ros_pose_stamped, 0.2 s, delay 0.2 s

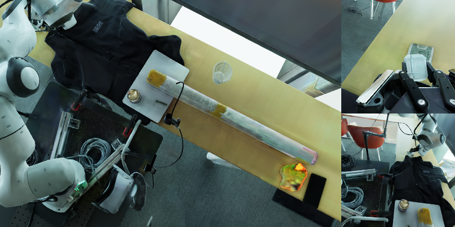R 530 477 78, -36 58 -73, 87 49 -4, 40. Camera 289 -334 1480, 12 6 -99, 49 -87 1
pose: {position: {x: 0.5301, y: 0.4765, z: 0.0784}, orientation: {x: -0.478, y: -0.799, z: -0.167, w: 0.324}}
gripper: {position: 0.0398}

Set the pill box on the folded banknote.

pose: {position: {x: 0.5327, y: 0.4778, z: 0.0745}, orientation: {x: -0.484, y: -0.795, z: -0.172, w: 0.323}}
gripper: {position: 0.0300}
